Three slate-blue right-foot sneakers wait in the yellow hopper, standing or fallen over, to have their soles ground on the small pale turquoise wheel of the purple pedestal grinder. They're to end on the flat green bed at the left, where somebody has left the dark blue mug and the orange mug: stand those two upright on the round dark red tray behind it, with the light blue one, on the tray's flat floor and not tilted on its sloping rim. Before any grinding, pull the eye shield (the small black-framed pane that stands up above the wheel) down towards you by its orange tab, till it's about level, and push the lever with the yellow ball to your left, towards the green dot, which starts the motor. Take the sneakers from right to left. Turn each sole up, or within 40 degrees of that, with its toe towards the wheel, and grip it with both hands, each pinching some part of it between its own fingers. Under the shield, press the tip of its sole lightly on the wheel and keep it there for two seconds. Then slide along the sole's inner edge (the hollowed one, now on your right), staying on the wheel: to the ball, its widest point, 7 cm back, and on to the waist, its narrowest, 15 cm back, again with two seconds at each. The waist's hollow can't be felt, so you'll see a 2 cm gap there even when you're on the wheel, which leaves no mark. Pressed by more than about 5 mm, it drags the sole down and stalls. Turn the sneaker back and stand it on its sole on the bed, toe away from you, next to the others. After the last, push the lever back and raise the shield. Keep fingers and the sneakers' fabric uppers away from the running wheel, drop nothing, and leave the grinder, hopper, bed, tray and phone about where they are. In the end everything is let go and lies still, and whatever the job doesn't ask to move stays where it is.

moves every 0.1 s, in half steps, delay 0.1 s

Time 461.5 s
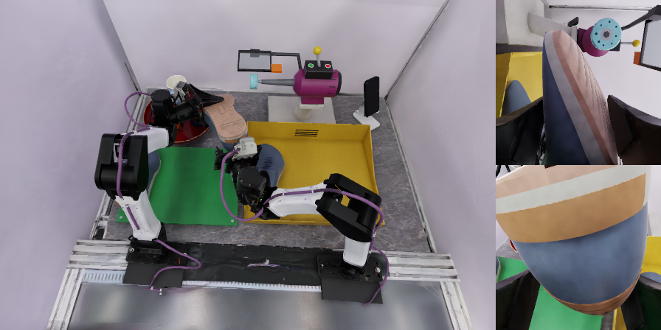C560 R489677377475495597596514526082 L480672411582506557504400505072

R496494498 L496510509492494498490
R496494498 L498510504493496500490
R498496497 L500510500
R499496498 L501508497
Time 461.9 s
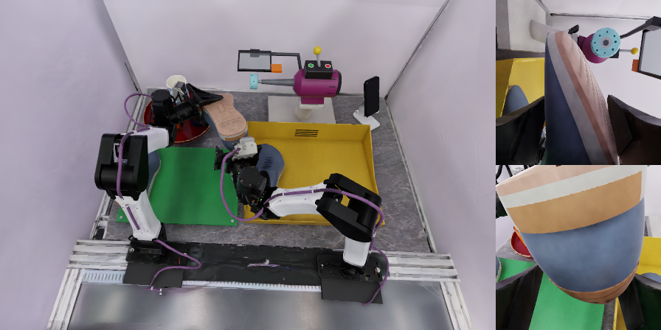C560 R489677377475494597596514526082 L480672412579507560503400507072

L502506496
L501504495
L502504496
hold
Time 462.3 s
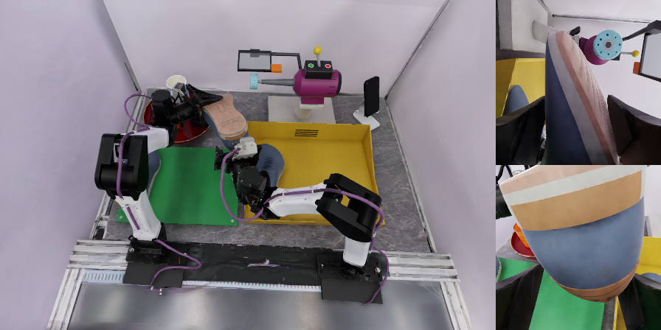C560 R489677377475494597596514526082 L479673413579508561503400509072

hold
hold
hold
hold
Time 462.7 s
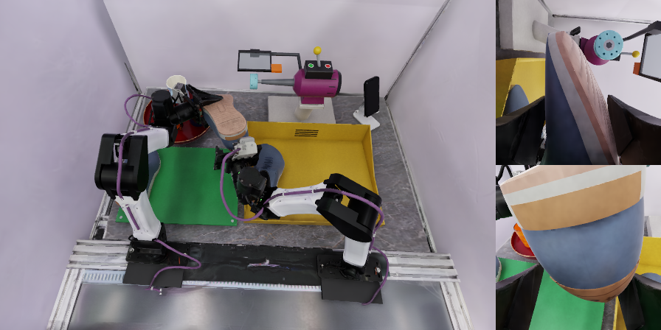C560 R489677377475494597596514526082 L479673413579508561503400509072

hold
hold
hold
hold
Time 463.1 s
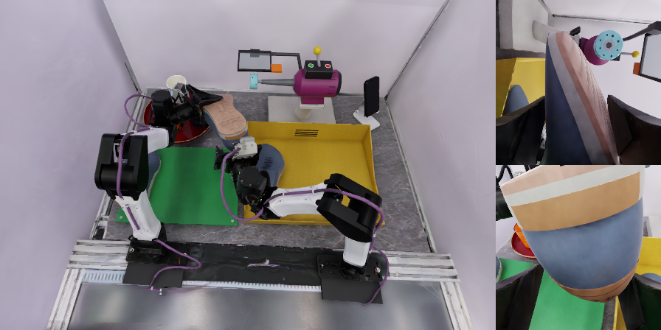C560 R489677377475494597596514526082 L479673413579508561503401510072

hold
hold
hold
hold
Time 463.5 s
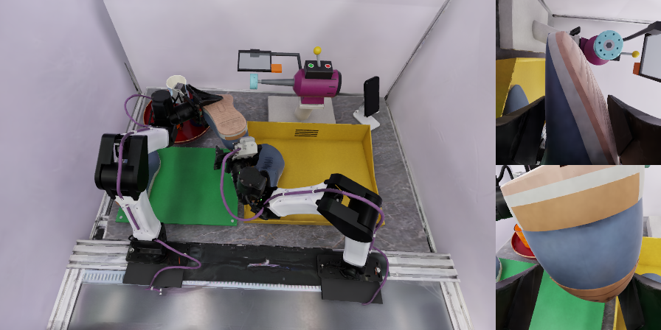C560 R489677377475494597596514526082 L479673413579508561503401510072

hold
hold
hold
hold
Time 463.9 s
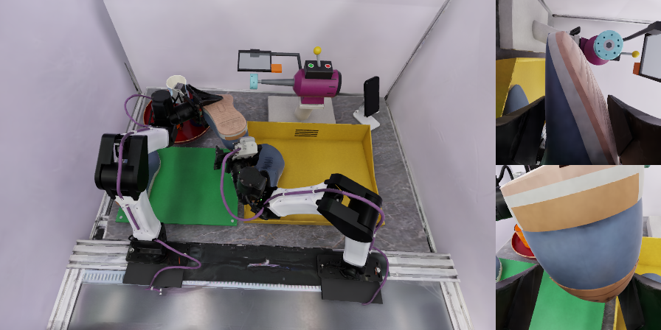C560 R489677377475494597596514526082 L479673413579508561503401510072

hold
hold
hold
hold
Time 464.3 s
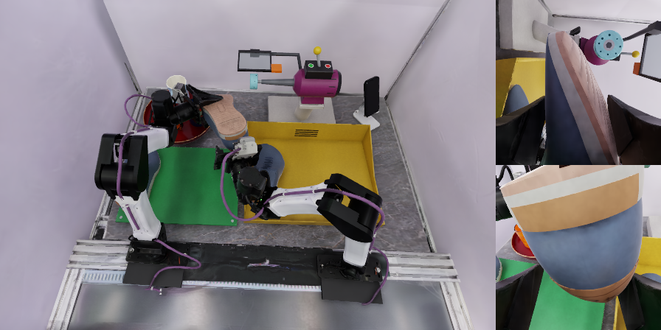C560 R489677377475494597596514526082 L479673413579508561503401509072

hold
hold
hold
hold
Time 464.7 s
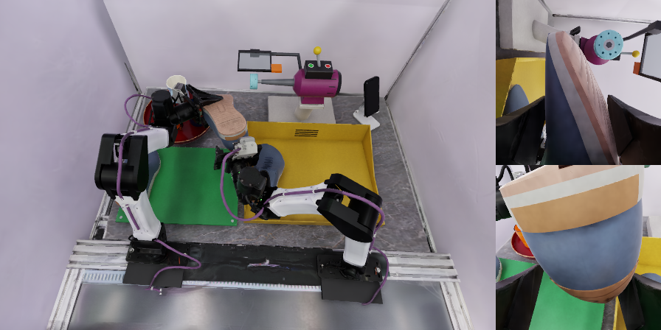C560 R489677377475494597596514526082 L480673412579508561503400509072

hold
hold
hold
hold
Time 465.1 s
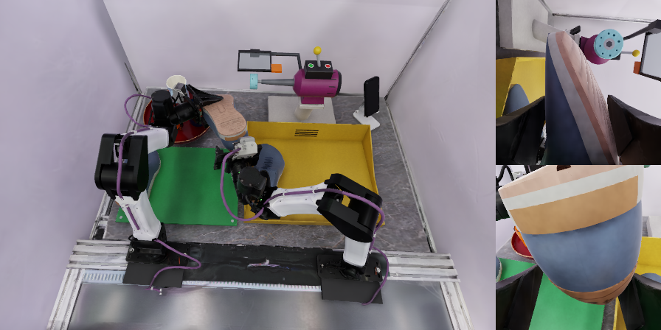C560 R489677377475494597596514526082 L480673412579508561503400509072

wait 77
R503514489
R505528481
R514534452
R521542425
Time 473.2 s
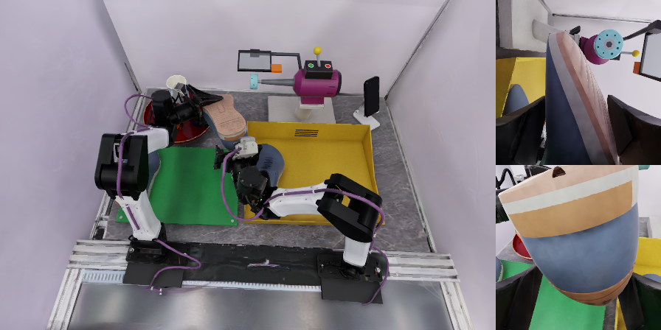C560 R489676376475493596595516526082 L480673412579508561503400509072

R521544434497500495500
R526534438497504495500 L500496500506498503490
R529524443495508496500 L499492503513494506490
R524532442493510492500 L496486505523486515490
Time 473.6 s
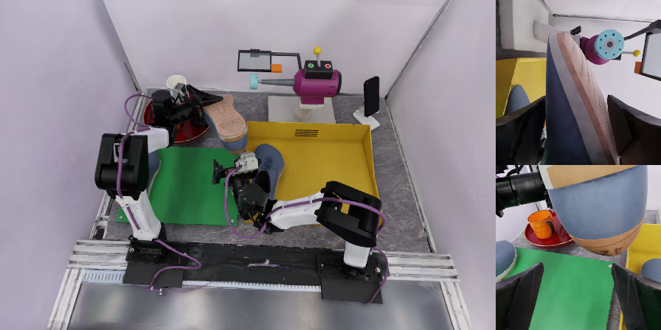C560 R488679366471492595594517530082 L479673413579508561504400508072

R511540440491508489500 L494480506533480520490
R511538463493508488500 L495476503529482518490
R512542474492510486500 L495460503534482517490
R513546478491510485500 L493446504536482518490
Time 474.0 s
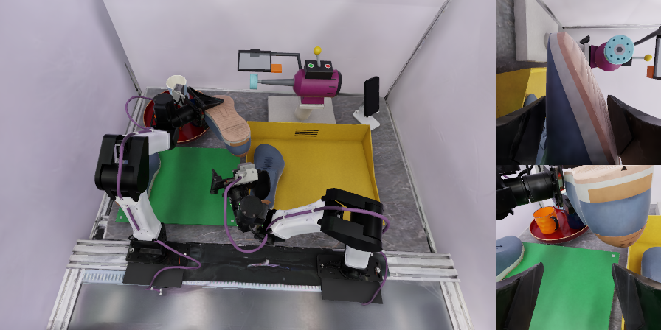C560 R486679357471493595594519530082 L479677414574511567512401502072

R509548476490508483500 L490444503536482518490
R507544480493506483500 L491450501530486512490
R506540483494506485500 L493454500528488511490
R508538486494506485500 L491458501525488511490
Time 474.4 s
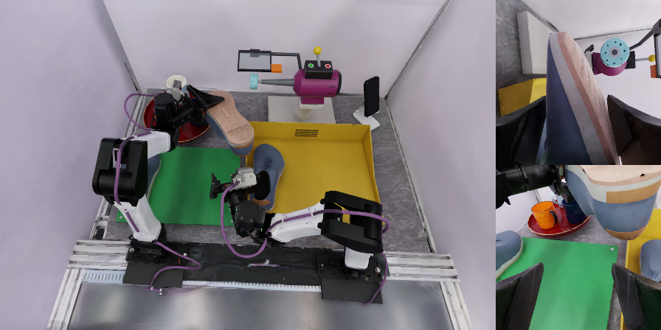C560 R486681354472496596594518528082 L478674415568509573521403492071

R506538483494506485500 L492456498525488511490
R503540482494506485500 L492450498526488512490
R503536482494506485500 L492448498526488512490
R504536486495506487500 L494450497524490509490
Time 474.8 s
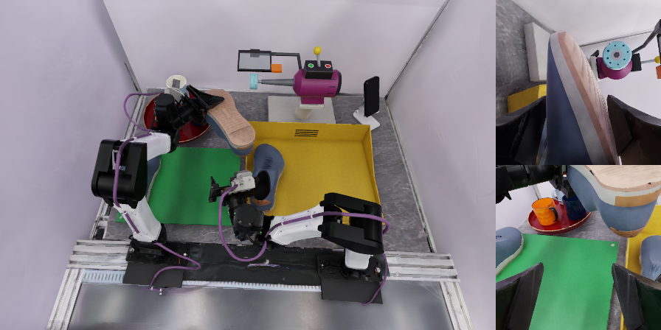C560 R486682352472497596595517528082 L477674416564508576528405487071

R507536491495506487500 L495458496519492505490
R510536497495506487500 L496464493513494502490
R509536499495506487500 L497464495512496500490
R509534499496504486500 L497458495513498499490
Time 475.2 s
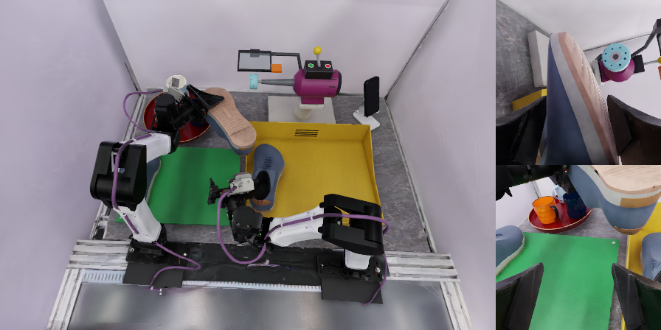C560 R485682351473498596595517527082 L477673416562508578532406485071

R509532499496504486500 L499458494513498499490
R506530499497504488500 L499460494511500498490
R506526499498502489500 L500470496509500499490
R503520498499502494500 L499484498
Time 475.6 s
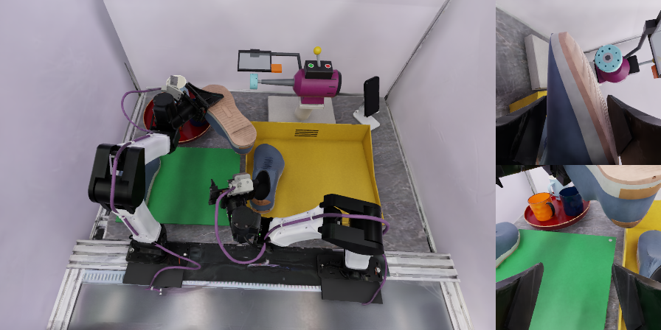C560 R486684351474500597596514525082 L476669416561505579532407481071

R502512499
R502504499 L501504502
L501504502
L501504502
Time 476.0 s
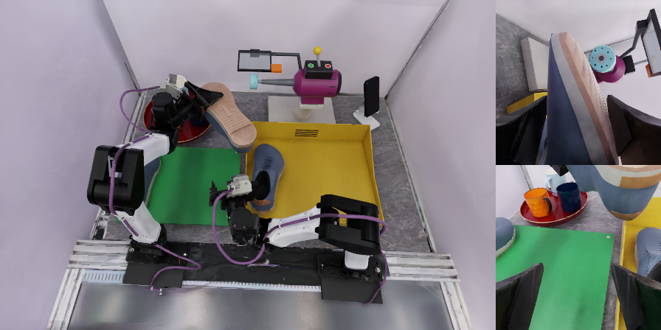C560 R486686350475501597596512525082 L476668416561503579532407479071

L501504502
L501504502
L501504502
L501504502
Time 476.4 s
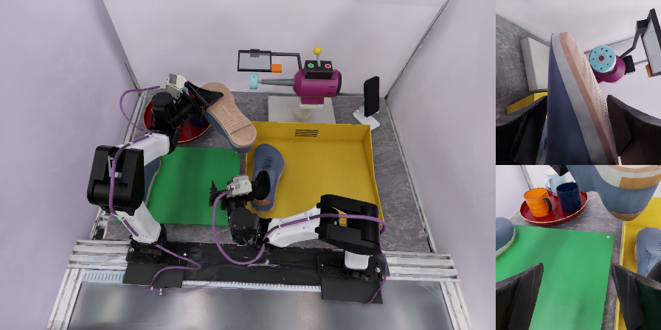C560 R486686350475501597596512525082 L476668416561503579532407479071

hold
L501504502
hold
hold
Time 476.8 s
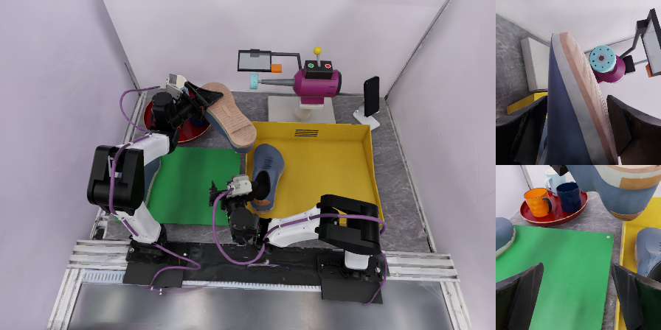C560 R486686350475501597596512525082 L476668416561503579532407479071

R498506485499498498500 L495496503510492508490
R494510471496498498500 L490488506518482519490
R494514459495498496500 L486482508526474529490
R497518455493500492500 L479474508532468534490
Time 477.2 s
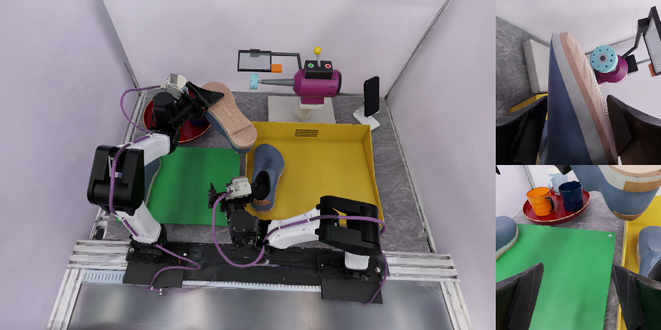C560 R485686348474501596596513526082 L477668416559503580536410477071

R503518461493502492500 L472466503534466538490
R506516464493502492500 L465462504535464540490
R510508466494502494500 L465464504532462542490
R512504470492502495500 L464470505530462543490
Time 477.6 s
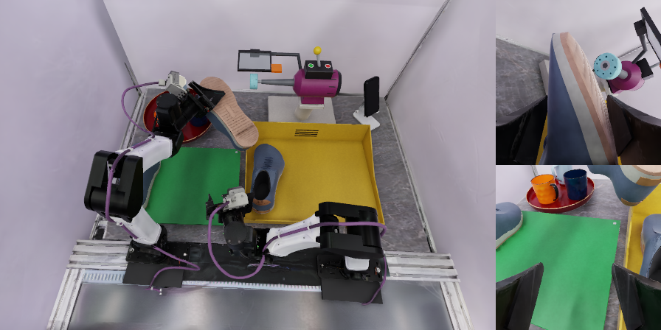C560 R484690340472505596596510527082 L475664417549499587554422469071

R518498471494502497500 L464476503526460545490
R520490474495502499500 L463480501523460547490
R523486477495502499500 L462482499521460548490
R527490479494502497500 L462480499521460548490
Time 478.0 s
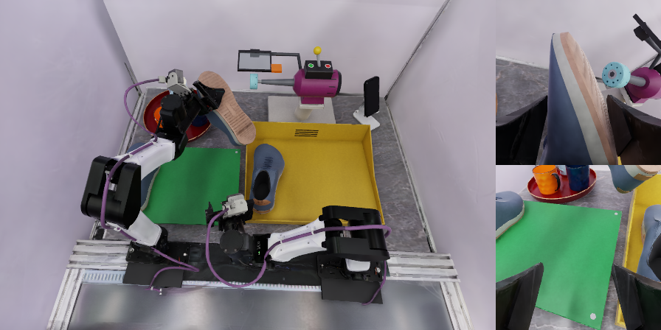C560 R484691335471508595595510529082 L473661418537496593572439469071

R530492484495502496500 L463480496521460551490
R534492487495502496500 L463482496519460552490
R534490491495502496500 L465482493519460552490
R535488493494502494500 L465480493517460553490
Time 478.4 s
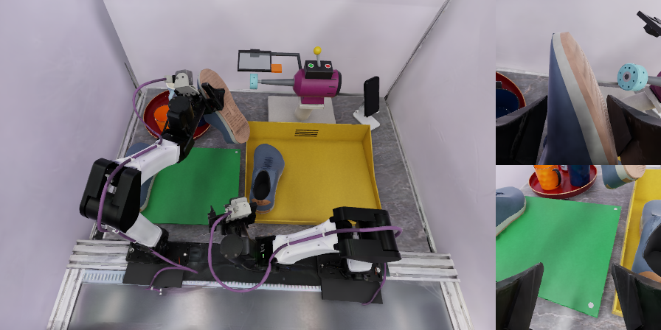C560 R486691332469511595595510529082 L472660418525495597588460475071

R536482497495504496500 L467480492517460553490
R536482497494502494500 L466478490517460553490
R536482502494502494500 L469476491515460554490
R537482504494502494500 L469478491513460553490
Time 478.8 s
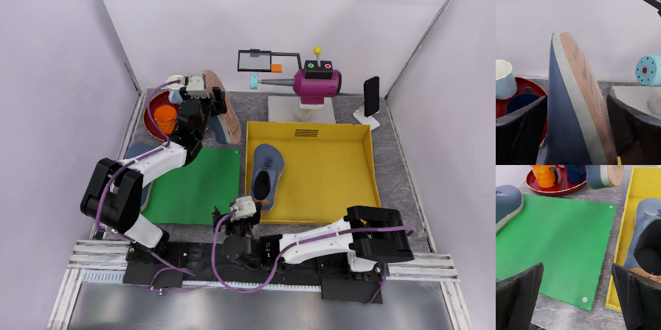C560 R490689331470514594595510529082 L471659417513494599598484486071

R536478506494504494500 L472486491508460553490
R536478509493504492500 L473492493507460554490
R534476510493504492500 L473496493502460555490
R531470514492504495500 L473492493499462554490
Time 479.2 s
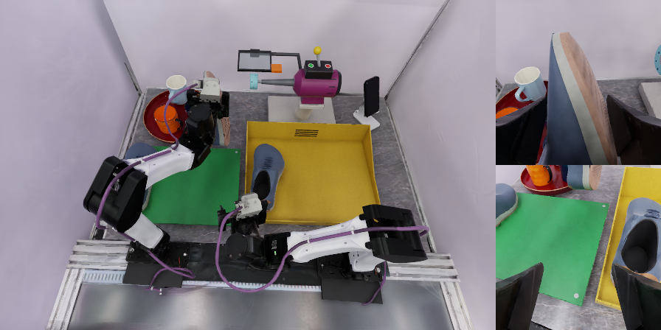C560 R494687331471517594596508528082 L470660415501494600600509499071

R529462518494506497500 L472488491497462553490
R528456520492508498500 L472482491496462551490
R528456520492508498500 L472484491491462552490
R531458521492508498500 L471492490487464552490
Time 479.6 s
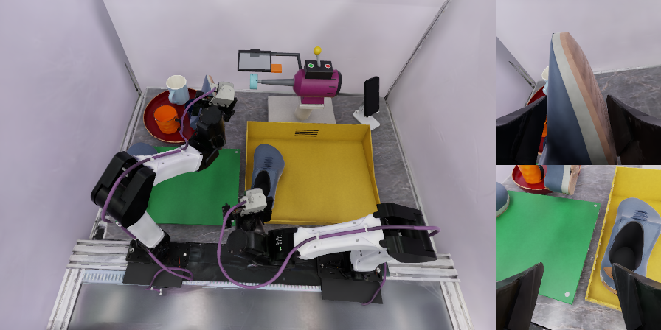C560 R498684332474520594597507525082 L469661413489496599594532512071

R536462521492510495500 L470498488480464553490
R537462520492510495500 L467506487476464554490
R537462520492512495500 L467512487470466555490
R539462519492512495500 L466518485464466556490
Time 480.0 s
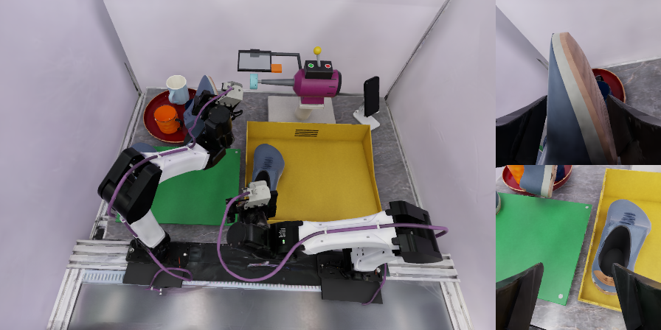C560 R502680334478524595598505521082 L466660411475497597583550523071

R542464519492514495500 L465524484459468557490
R543466518491514496500 L464526482455468557490
R545468517491514496500 L463530480453470558490
R546470515490514494500 L459534478449470558490
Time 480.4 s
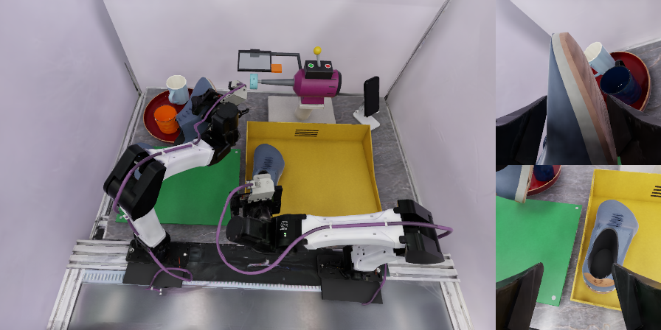C560 R506678336484528595599503515082 L463661410463503593570567525071

R546472515490516494500 L457540474446472558490
R545474513490516494500 L453542472443472557490
R545482513489518493500 L450548467441472558490
R545490513488518491500 L447554462440470556490
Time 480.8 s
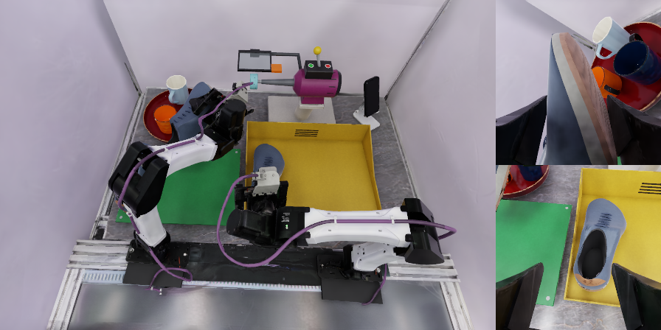C560 R510675338490532594600503509082 L461665408454512588555582518071

R540502513487520489500 L442566453438470556490
R538510513484522489500 L435576445437468554490
R532516511482522490500 L428580433439466550490
R529522510482522490500 L421580426442466548490
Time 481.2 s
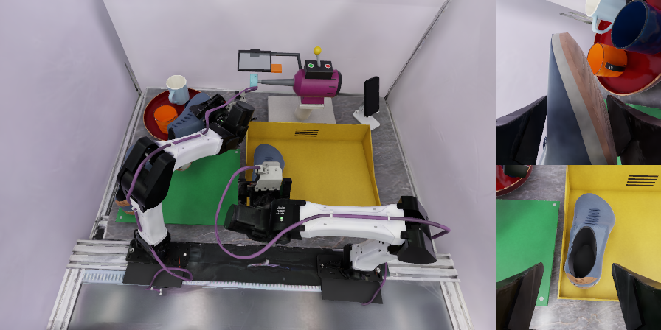C560 R513675339499538593600500501082 L458674406445524580542591502071

R527518510484518493500 L422564423448468545490
R521522508483518494500 L421552414454468544490
R517524509484518496500 L424540410458468543490
R511524507485518498500 L426532411460470542490
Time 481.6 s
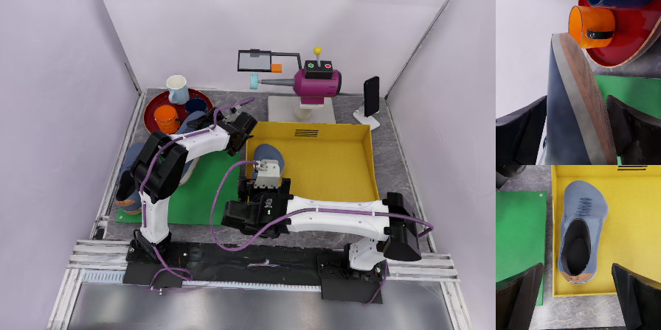C560 R515680340508545589600497493082 L454688399435534568538592490071

R513520506486514496500 L433518421464478542490
R513516506489512497500 L437502426466480541490
R511510507490512499500 L441488432468484540490
R509508507490512499500 L446482437468486540490
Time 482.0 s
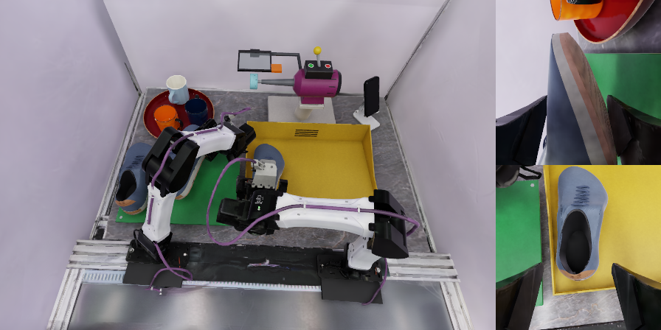C560 R514685340513550585599496487082 L449696391427537557537592488071

R509506507492510498500 L449478442466488541490
R510504506494508497500 L452472447466492541490
R511500507494508497500 L456468454468494540490
R511498507494508497500 L457466456468496540490
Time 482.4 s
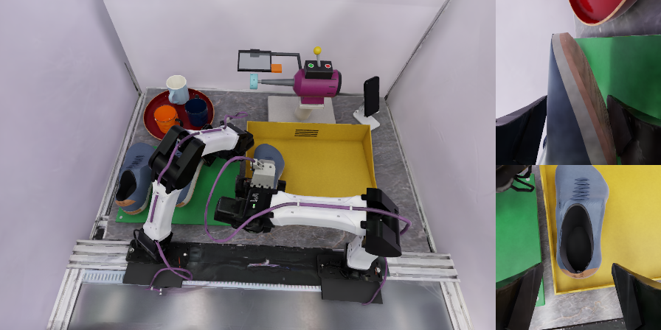C560 R514688340515553583599496484082 L447699386422537550537592489071

R510498508494508497500 L458464457466498541490
R511498507495508496500 L459464459463500540490
R513496506495506496500 L461462462463502540490
R513494506497506495500 L465460468464502538490
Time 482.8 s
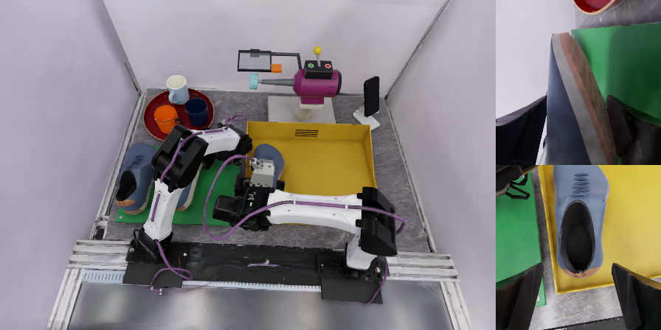C560 R513690340517555581598496482082 L446701384419536546536593491071

R513490506498504497500 L467458471464504538490
R513488506 L468458473464506538490
R513486506 L470458476466506537490
R513486506 L470458476466506537490
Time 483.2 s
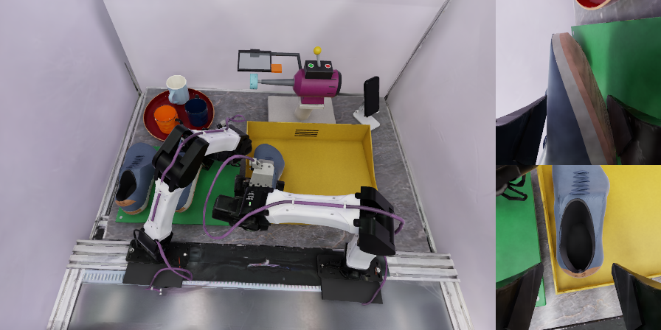C560 R513691340517556581598495482082 L445701383418536545536593491071

R513488506 L471458478466506537490
R509490504 L472456480468506533490
R507494500 L475456482473506530490
R503494501 L479458484478506525490
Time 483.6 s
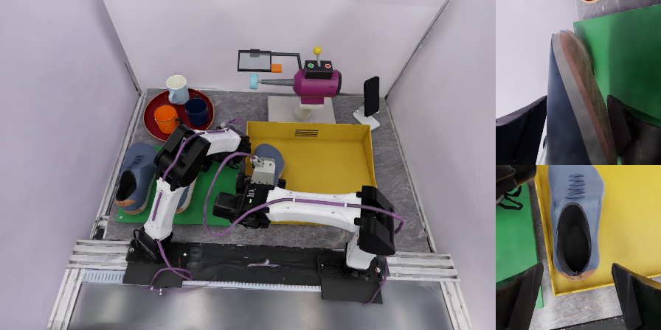C560 R515690341520556580598494481082 L444701382417534543531594485071

R500496500 L480462486478504522490
L486470488481504518490
L488476488485502514490
L489484490489500509490
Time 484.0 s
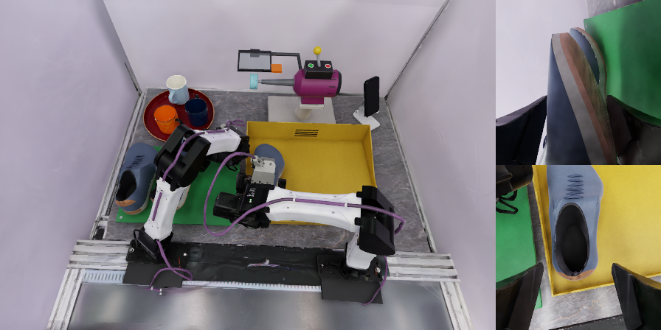C560 R515689341520556580598493480082 L443697381415530544524595480071

L493490492491498505490
L496494493
L498498497
hold
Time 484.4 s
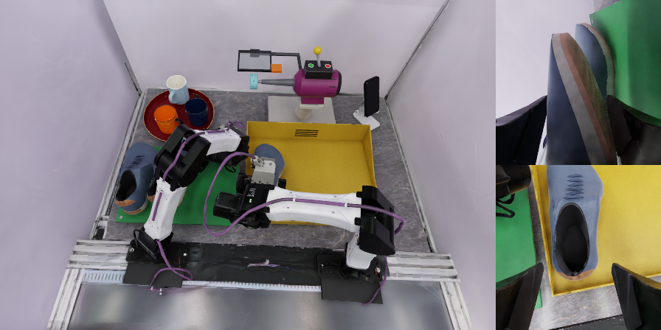C560 R515689341520556580598493480082 L442695380414529543519595475071

L500504500
L500504500
L502506499
L501506497
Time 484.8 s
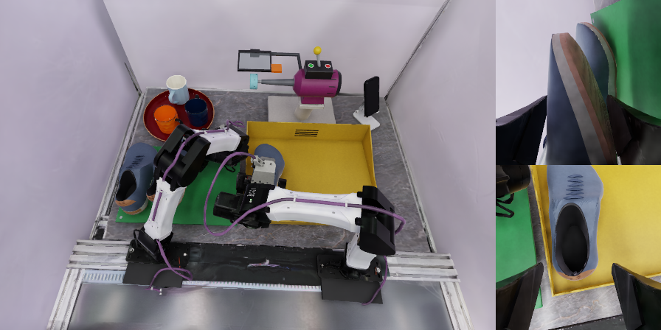C560 R515689341520556580598494480082 L441695380414529543519595475071

L501506497
L501506497
L501506497
L501506497
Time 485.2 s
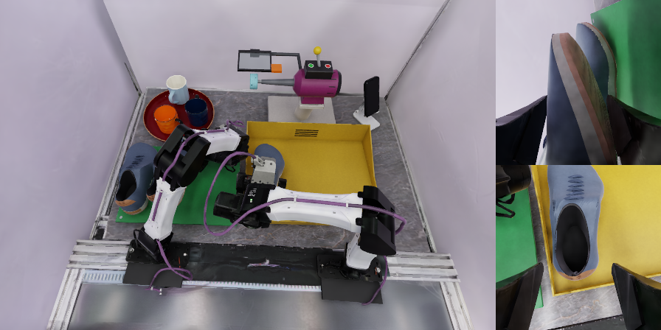C560 R515689341519556580598494480082 L441695380414529543519595475071

L501506497
L501506497
L501504497
L502504499
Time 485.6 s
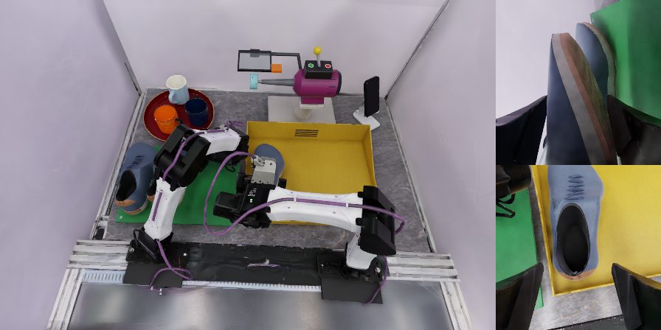C560 R515689341519556580598494480082 L441695380414529542520595475071

hold
hold
hold
hold
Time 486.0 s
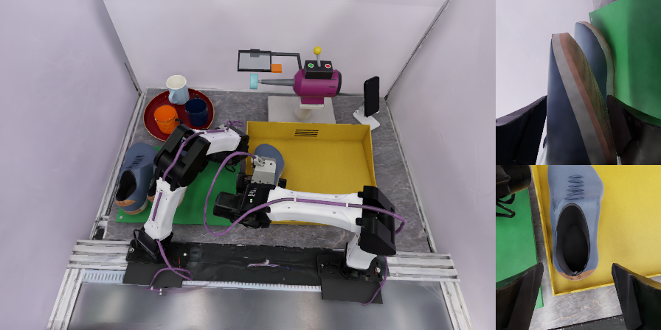C560 R515689341519556580598494480082 L441695380414529542521595475071

hold
hold
hold
hold
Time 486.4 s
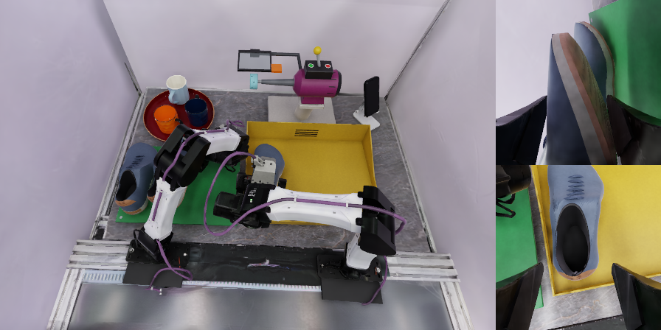C560 R515689341519556580598494480082 L442695380414530542521595476071

hold
hold
hold
hold
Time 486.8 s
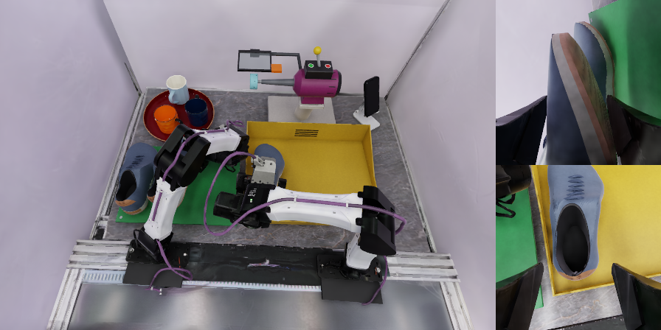C560 R515689341519556580598494480082 L442695380414529542521595476071

hold
hold
hold
hold
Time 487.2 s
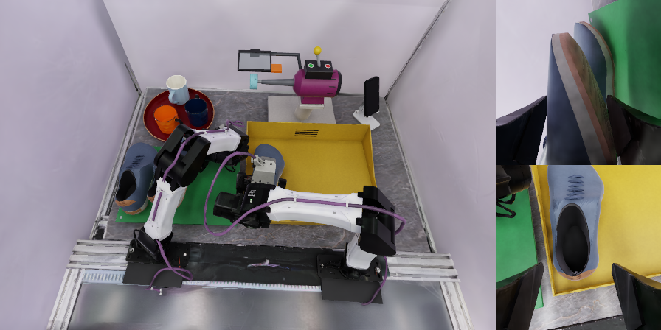C560 R515689341519556580598494480082 L442695380414529542521595475071

hold
hold
hold
hold
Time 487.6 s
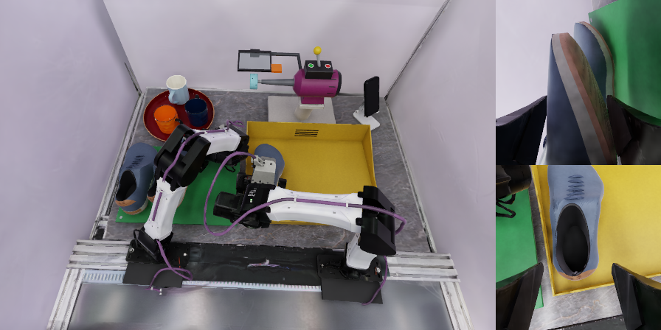C560 R515689341519556580598494480082 L442695380414529542521595475071

hold
hold
hold
hold
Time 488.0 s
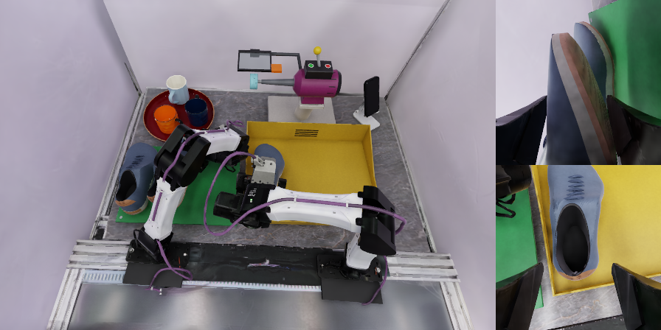C560 R515689341519556580598494480082 L442695380414529542521595476071

hold
hold
hold
hold
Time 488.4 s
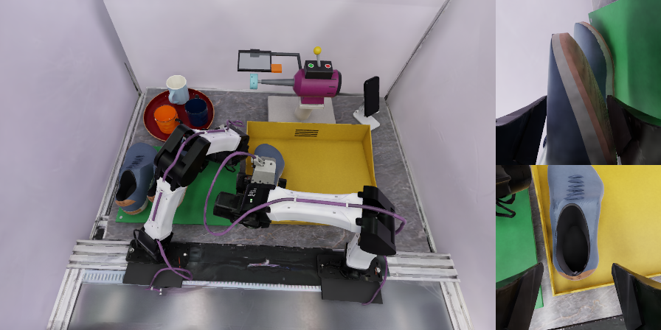C560 R515689341519556580598494480082 L442695380414530542521595476071

hold
hold
hold
hold
